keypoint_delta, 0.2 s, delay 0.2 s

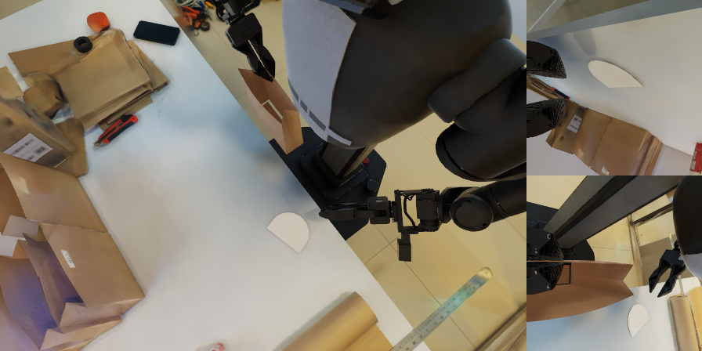R 20 690 514, 53 66 -54, -81 18 -56, 1. L 165 792 157, -93 37 2, -35 -85 -41, 25. Camera 875, 0 95 31, 100 0 0

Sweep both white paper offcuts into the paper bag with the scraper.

R488480511498501498505500503 L500500500499496498502504502
